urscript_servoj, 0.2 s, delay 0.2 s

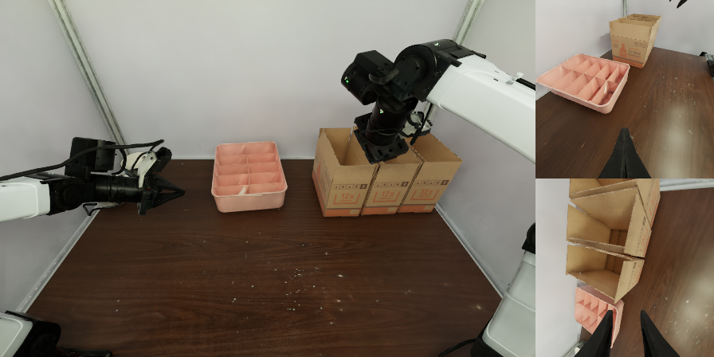R joints 35 103 117 -84 24 106, 352 -237 276, 49 -16 -86, -85 -29 -43, 34. L joints -12 74 44 -7 43 27, 317 212 180, 42 -79 -44, -88 -48 2, 0. Camera -113 -14 582, 77 2 -64, 2 -100 0
servoj([0.6151, 1.8062, 2.0422, -1.4644, 0.4229, 1.8528]) # right
rq_move(163) # right
servoj([-0.2174, 1.2979, 0.7748, -0.1243, 0.7447, 0.4651]) # left
rq_move(255) # left

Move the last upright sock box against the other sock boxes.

servoj([0.6924, 1.6245, 1.8429, -1.3087, 0.5153, 1.4845]) # right
rq_move(161) # right
